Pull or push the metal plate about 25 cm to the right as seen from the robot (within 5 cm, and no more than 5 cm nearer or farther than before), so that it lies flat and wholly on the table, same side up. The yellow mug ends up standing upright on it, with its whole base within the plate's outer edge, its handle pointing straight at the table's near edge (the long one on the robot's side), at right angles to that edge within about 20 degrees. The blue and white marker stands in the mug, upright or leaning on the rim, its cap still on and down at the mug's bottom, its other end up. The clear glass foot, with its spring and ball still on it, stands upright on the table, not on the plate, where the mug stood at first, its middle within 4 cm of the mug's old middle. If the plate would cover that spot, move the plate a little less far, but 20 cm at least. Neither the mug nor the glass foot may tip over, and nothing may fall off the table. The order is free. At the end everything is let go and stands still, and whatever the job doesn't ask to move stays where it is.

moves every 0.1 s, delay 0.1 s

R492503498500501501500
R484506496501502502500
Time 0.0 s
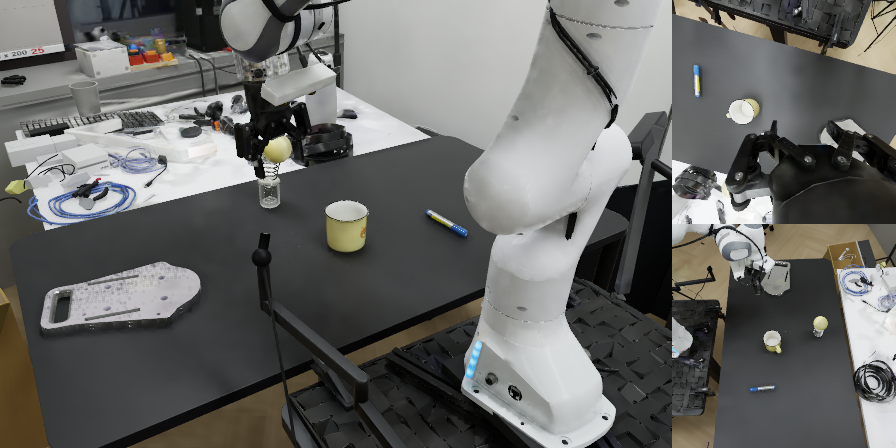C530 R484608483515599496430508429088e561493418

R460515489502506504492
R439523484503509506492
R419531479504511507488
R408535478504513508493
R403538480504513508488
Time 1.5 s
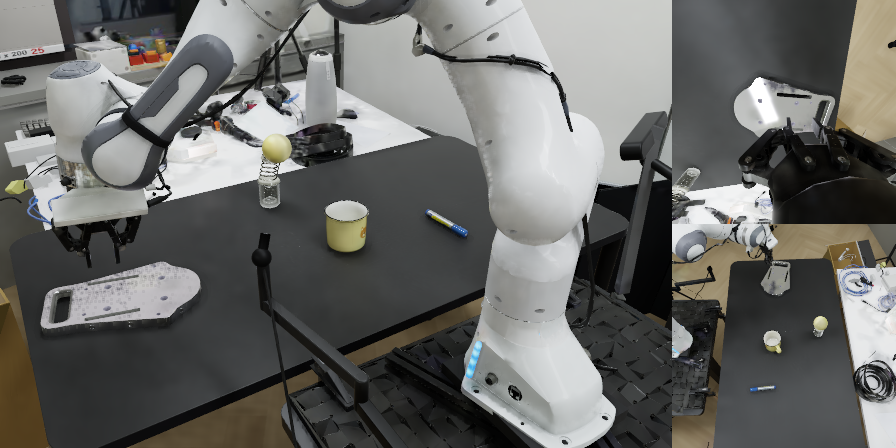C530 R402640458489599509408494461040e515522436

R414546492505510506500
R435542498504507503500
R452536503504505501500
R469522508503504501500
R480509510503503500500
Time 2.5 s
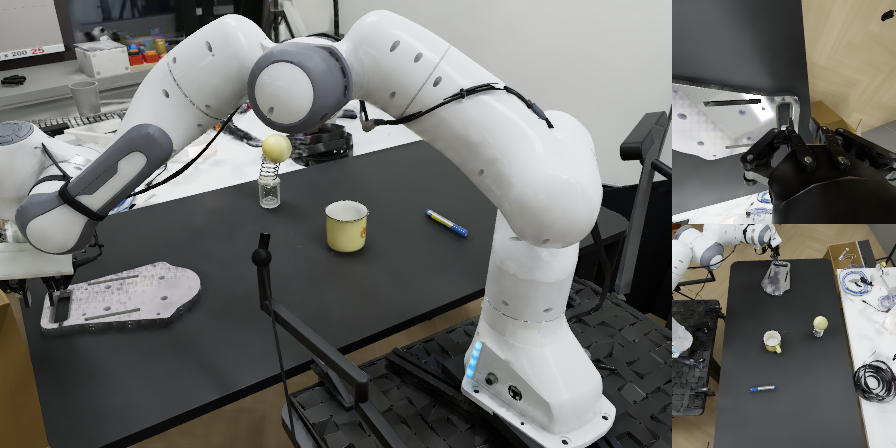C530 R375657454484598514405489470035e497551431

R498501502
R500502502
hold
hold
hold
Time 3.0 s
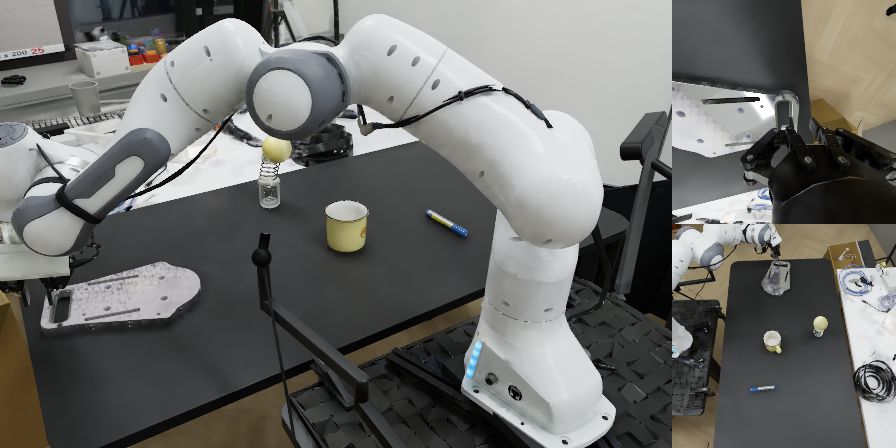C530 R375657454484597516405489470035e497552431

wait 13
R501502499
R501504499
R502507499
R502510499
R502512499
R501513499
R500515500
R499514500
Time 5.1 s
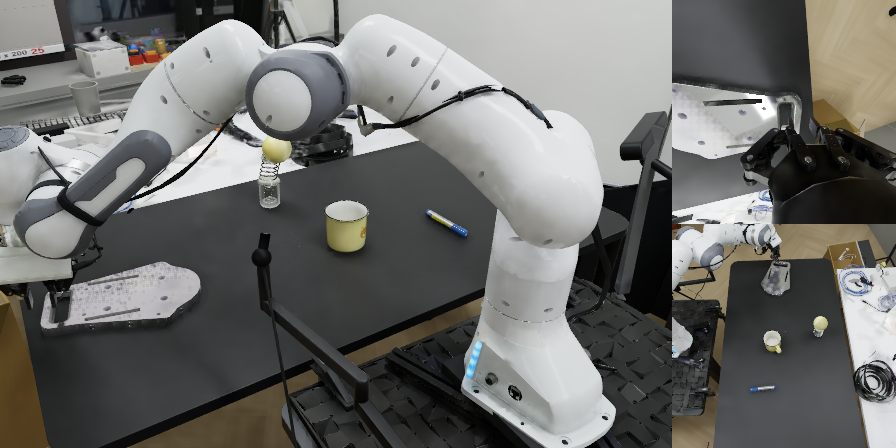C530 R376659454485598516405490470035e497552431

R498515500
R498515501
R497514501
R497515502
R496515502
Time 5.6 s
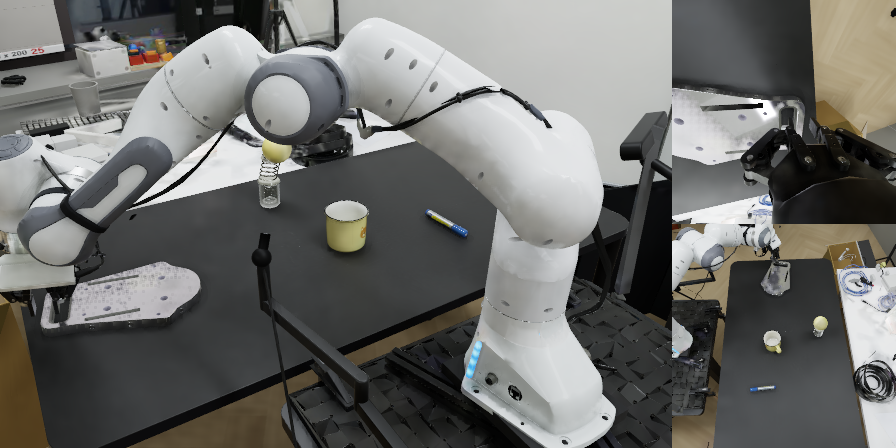C530 R377662454486598515405491470035e496554431

R496514502
R495513502
R495513502
R494510503
R494508503
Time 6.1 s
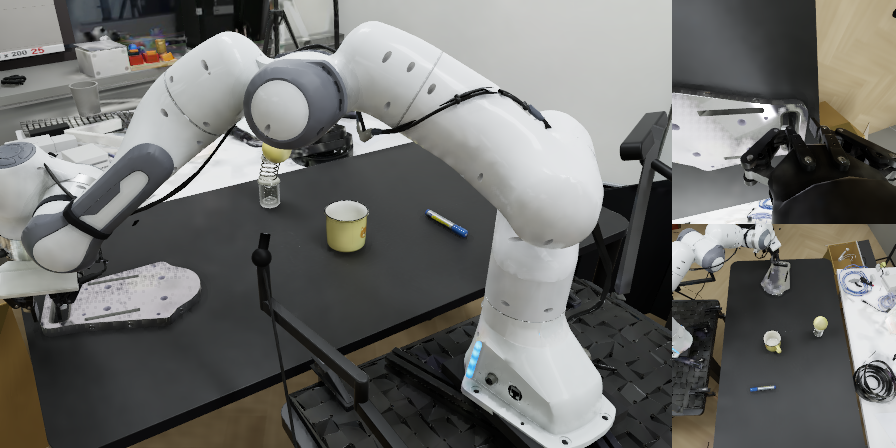C530 R377666454486598515405491470035e496555431

R493507503
R493506503
R493506502
R493506502
R494505502
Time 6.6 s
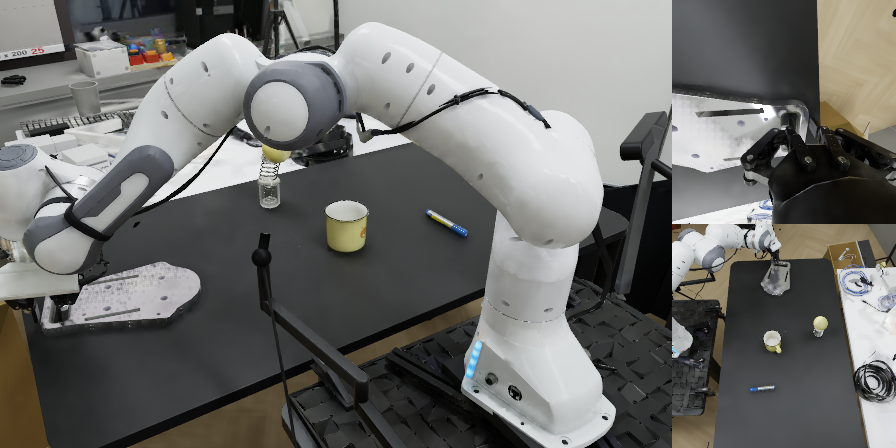C530 R377666454485598515405490470035e496556431

R495504502
R496502501
R497500500
R498499499
R500498499
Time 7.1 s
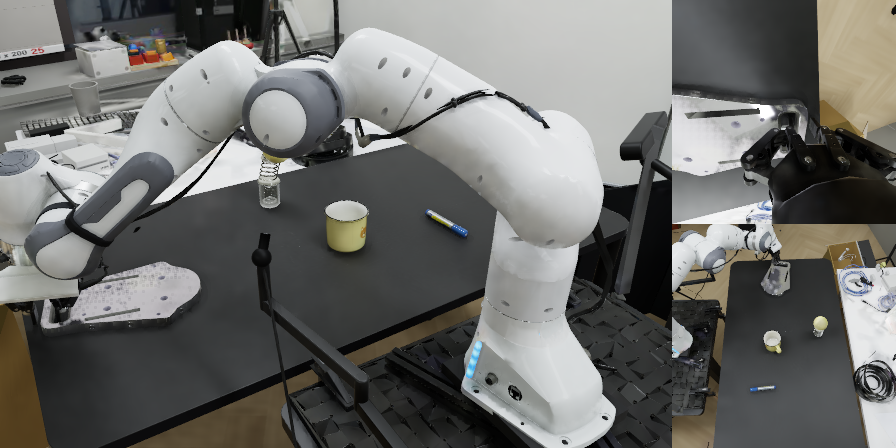C530 R375668454484597516405489470035e496558431

hold
R502499500
R502500500
R502500500
R502500500
R502500500
R502500500
R502500500
R502500500
R502500499
R502500499
R502500500
R502500500
R503500500499500499464
R503500500499499499464
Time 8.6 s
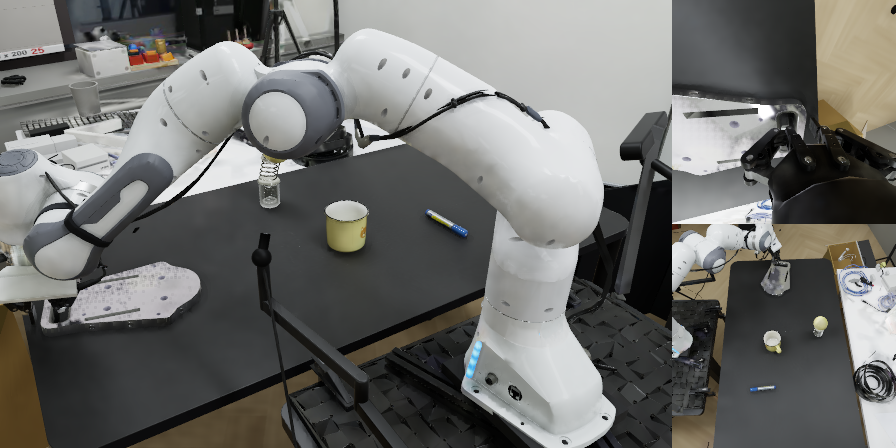C530 R375667454484597516405489470033e495558431

R503499500499499499468
R503499500499499500478
R502495499499499500482
R502491500499499500481
R507483503499499500481
R511474506
R522474513
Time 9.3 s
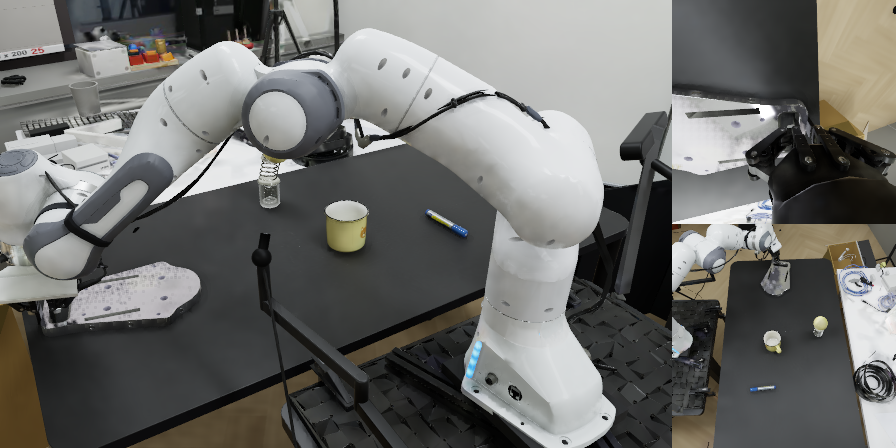C530 R376667455485598516405490470018e496556431

R530475519
R536476524
R539478526
R541478526
R541479526500497501490
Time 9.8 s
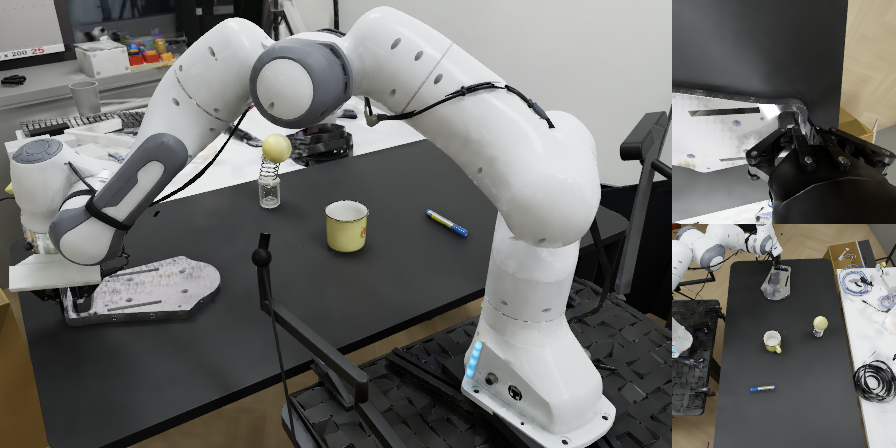C530 R387666462486598515404491473017e500548435

R541479525501497501490
R540478525501496502490
R539478525502496502490
R539478525502496502490
R539478525502496502490
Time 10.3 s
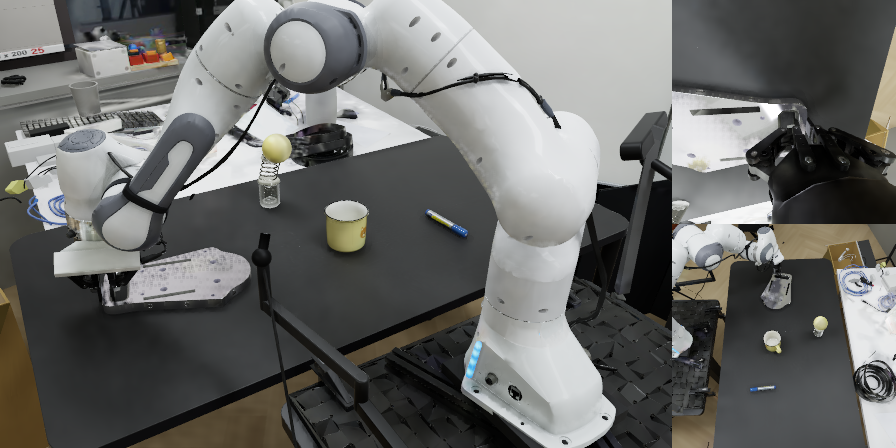C530 R399667470488598514404492473017e505539440

R538478525502496503490
R538477526502496503490
R537477526502495503490
R537477526502495503490
R537477526502495503490
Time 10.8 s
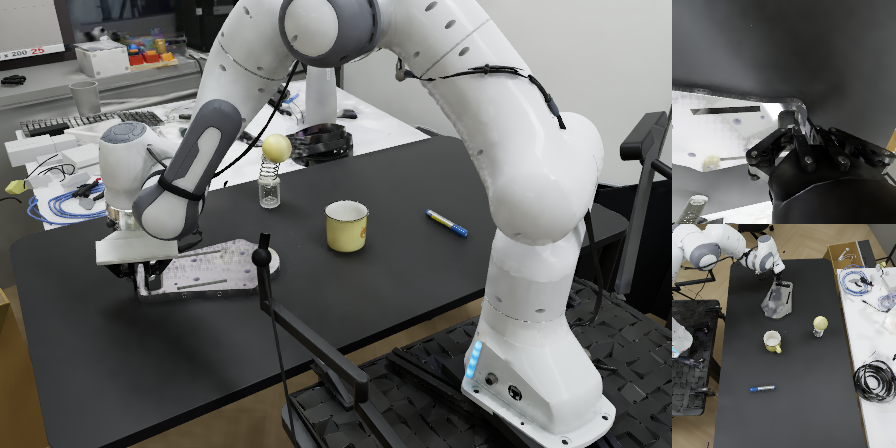C530 R415667480489598514404493474017e511532443

R526477519502495503490
R523477517502496503490
R519477515502496503490
R515478513502496503490
R513478512502496503490
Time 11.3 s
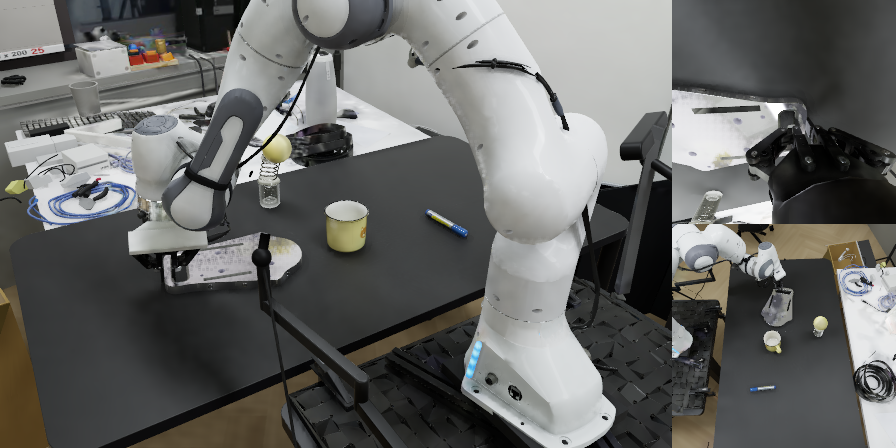C530 R424666486489598514404493474017e515528446

R511478512502496504490
R506479510502496504490
R502479508502496504490
R499482506502495504490
R497485504502495504490
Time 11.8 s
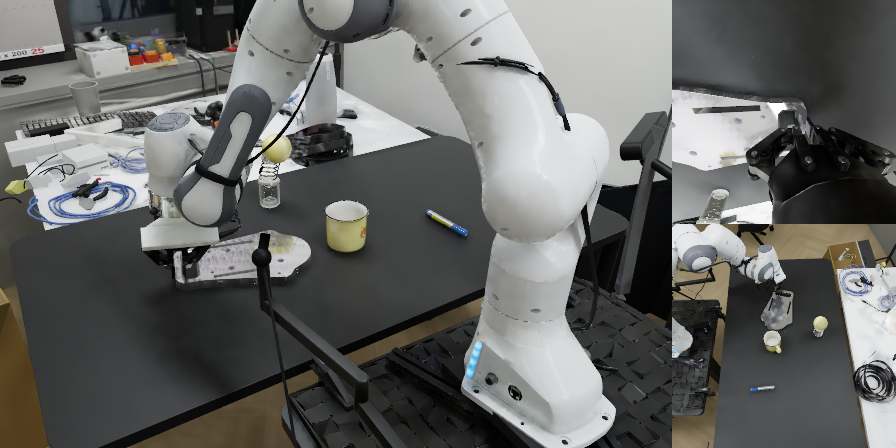C530 R428666488490598514404493474017e517527447

R496488504502496504490
R496491504502496504490
R496493505502496504490
R495496505502496504490
R495498505502496504490
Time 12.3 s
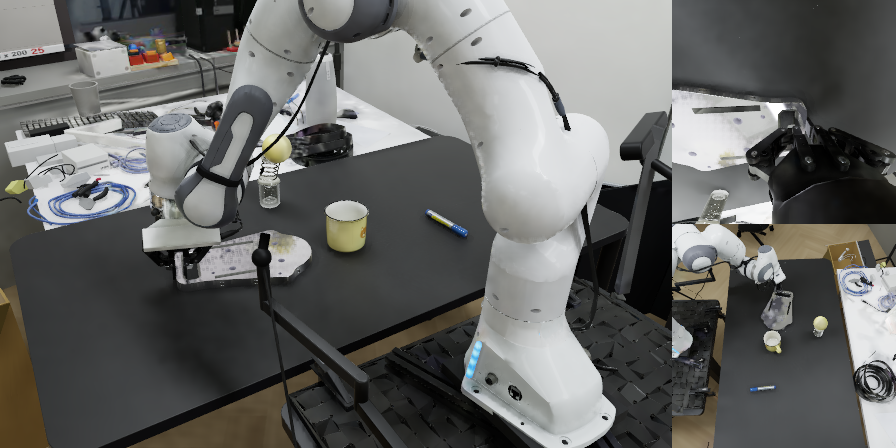C530 R429666488489598514404493473017e517526447

R495498505502496504490
R495498505502496504490
R495498505502496503490
R495498505502496503490
R495498505502496503490
R495498505502496503490
R495498505502496503490
R496498504502497502490
R496498503502497502490
R496498503502497502490
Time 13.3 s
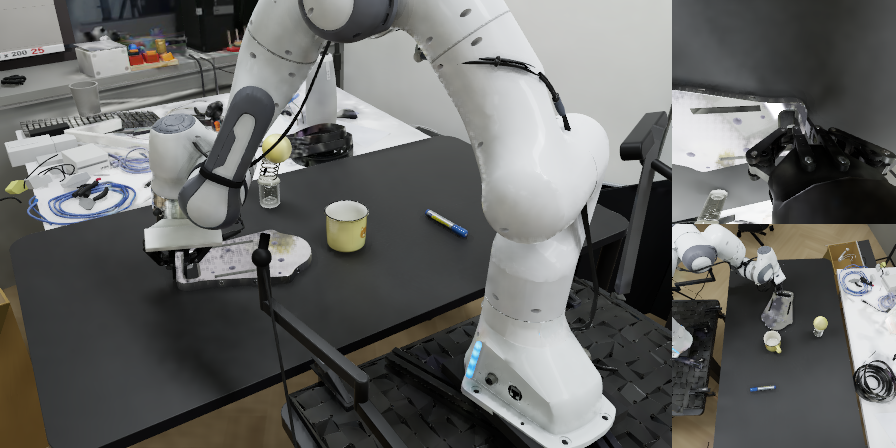C530 R428666488487598514404492472017e517526447

R496498503501497501490
R496498503501497501490
R496498502
R496498502
R496498502
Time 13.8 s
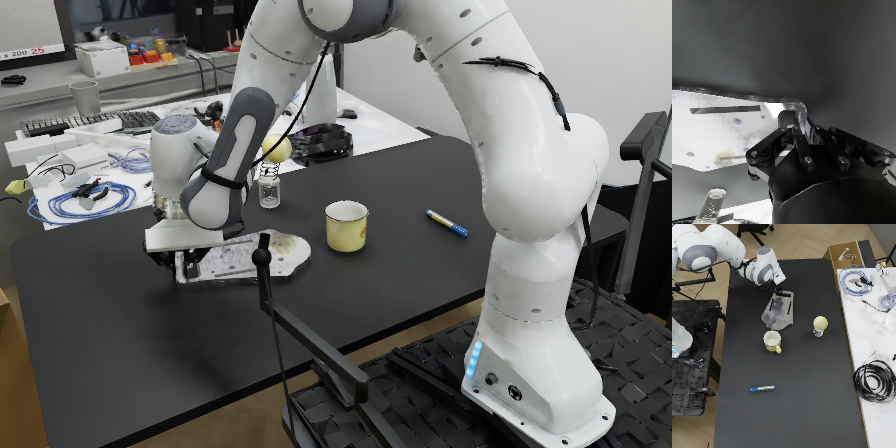C530 R428666488487598515405491471017e517526447

R497499502
R497499501
R497499501
R497499501
R497499501
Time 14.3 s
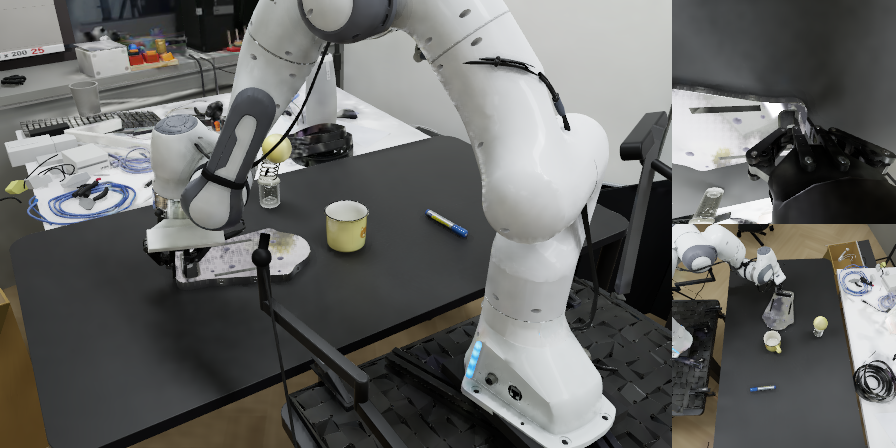C530 R428666489486598515405491469017e517527447

R497499501500501501514
R497498501500501501512
R497498501500501501512
R502502498
R506505495
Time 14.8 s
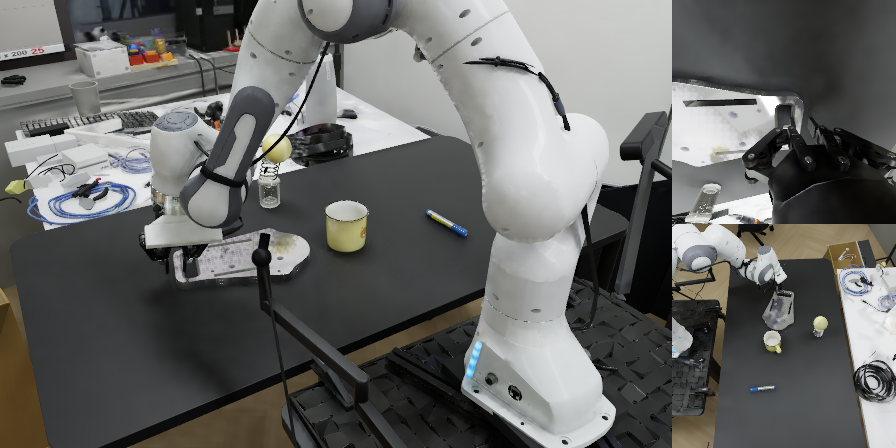C530 R426665490484597516406490468029e517527447

R506505494499502498500
R506505494499502498500
R506505494
R505504495
R504502496
R503500498
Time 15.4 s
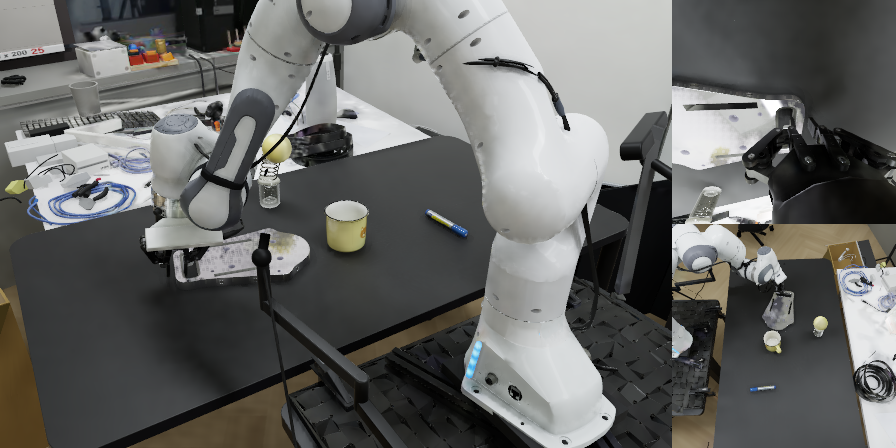C530 R427666489485598516406490469029e517527447

R502499499
R502498500
R501490500
R501482501
R505462502500498499500
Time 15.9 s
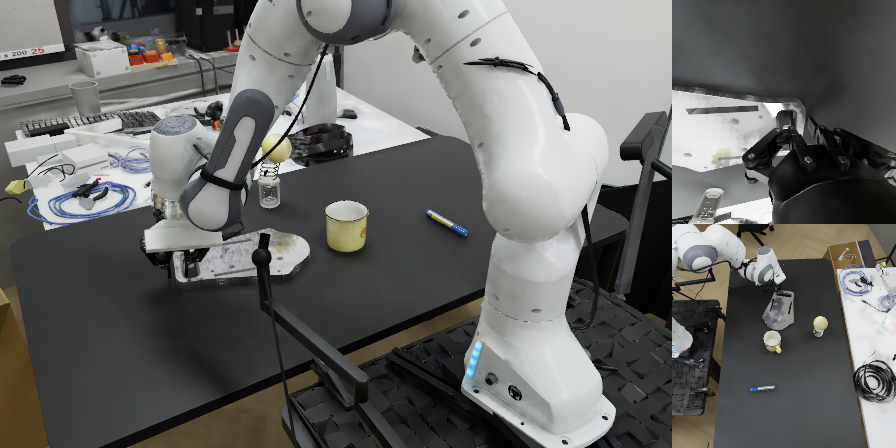C530 R427666489486598516405491470029e517526447

R510444502500497498500
R534440508500489495500
R558444513500481491500
R581456518499474488505
R593466520499470487505
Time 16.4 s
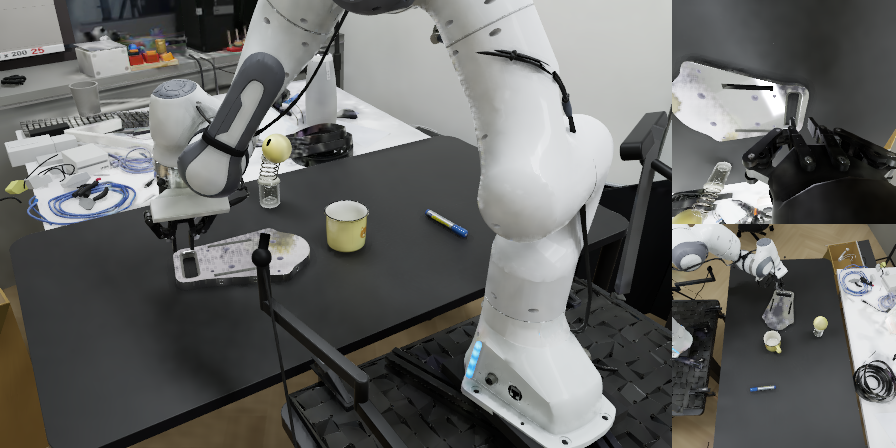C530 R434651493490598516408497462029e526517445

R597472519499468486507
R597475517499467486500
R595475516499467486500
R593474515499467487500
R592475516500470488500
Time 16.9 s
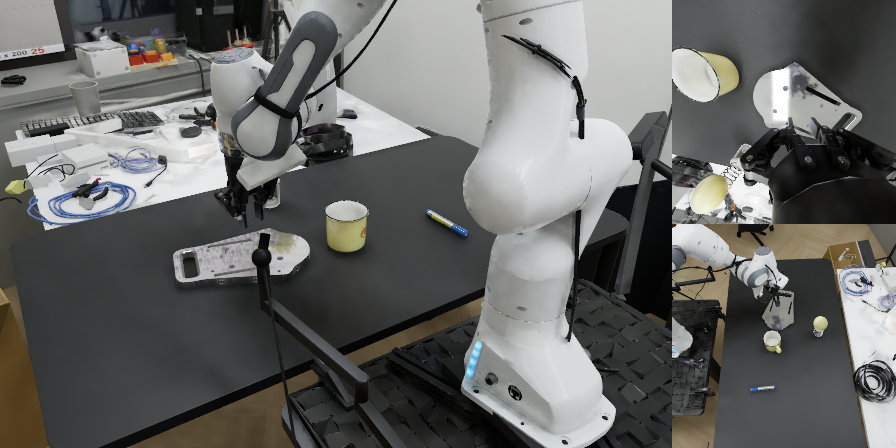C530 R468643504503599515429513431036e543505444

R591477517500472490500
R587484516500479493505
R583489516500484495505
R563494512500490498500
R544496509501493501500
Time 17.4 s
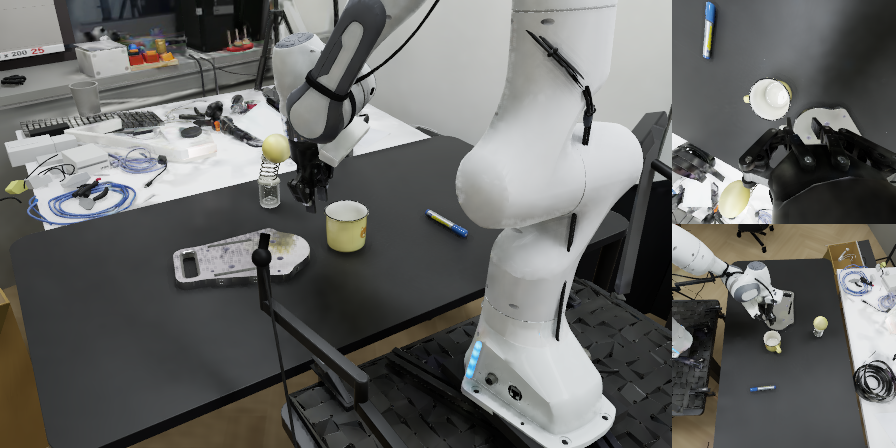C530 R504638512514598515451520415041e555498437

R521496505501494503500
R507495503501495503500
R500494502501495503500
R497494503501496503500
R497495503501496503500
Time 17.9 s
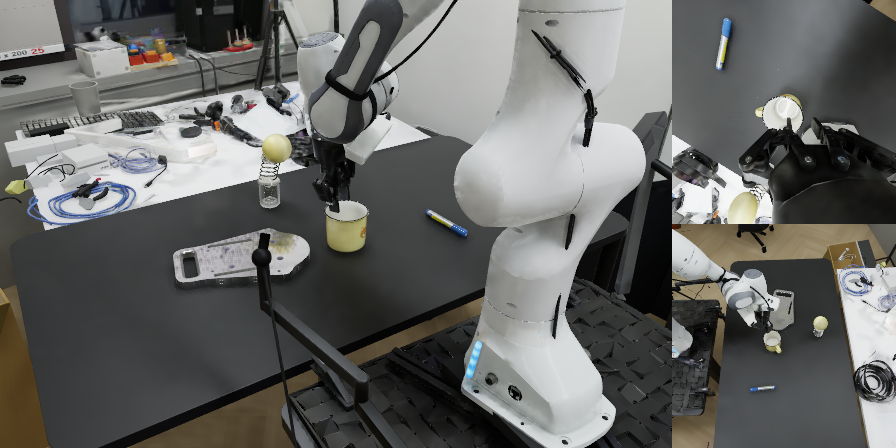C530 R510639512514598515453520414041e558497435

R497495503501497503500
R498495502501497503500
R499496501
R500498501
hold
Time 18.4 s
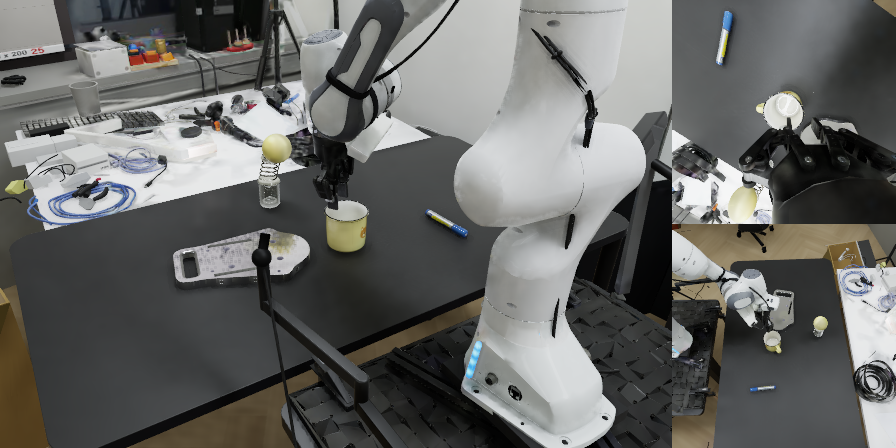C530 R510637513511598517455520413041e559497434

hold
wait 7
R499510500
R500519500
R500534500
R501547501
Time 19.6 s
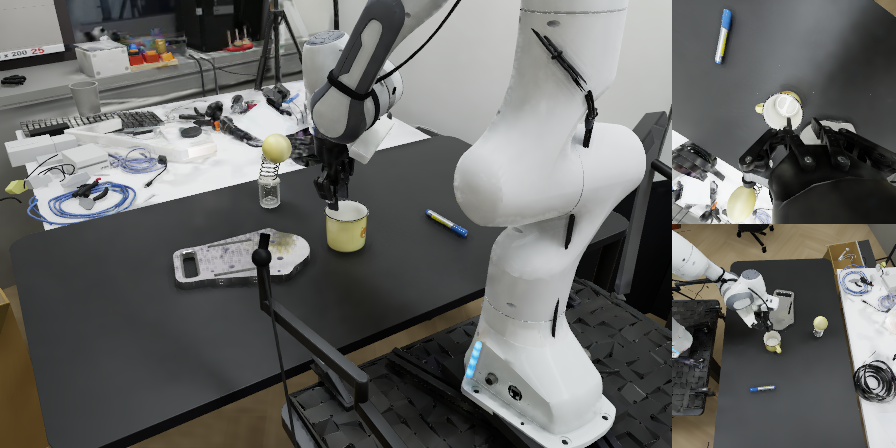C530 R510640513510598517456519412041e558497436

R501549502
R500546503
R498532504
R496518506
R495508508502502499460
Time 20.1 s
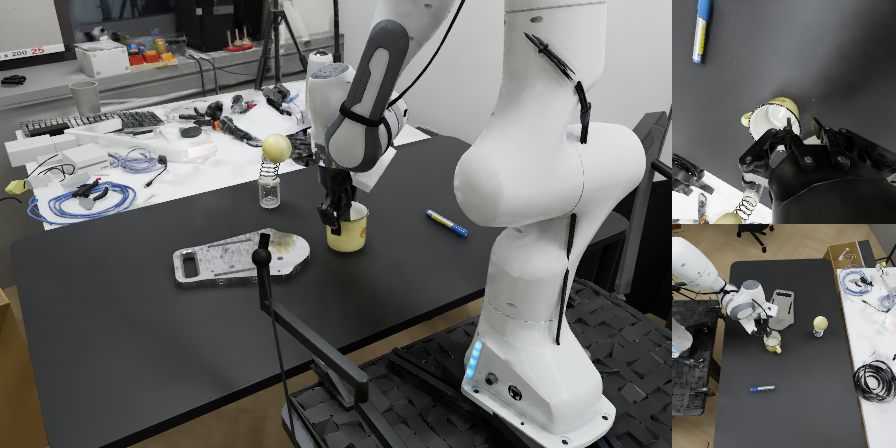C530 R511652511510598515456518412041e555501445

R496503509502502499460
R497502508502502499462
R498503507502501499472
R498504504501501499482
R499505501500501499490
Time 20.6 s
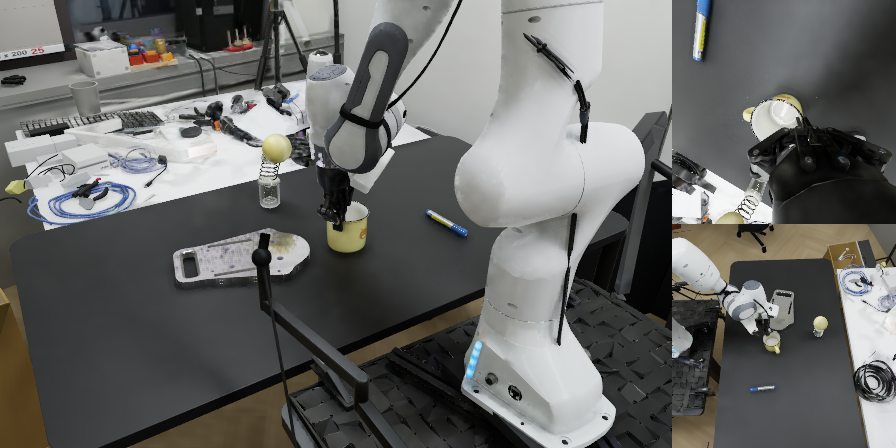C530 R510653513510598517455519413009e554502446

R500505500500501499491
R500505500500501499491
R500505500499500499491
R501505500
R501505499
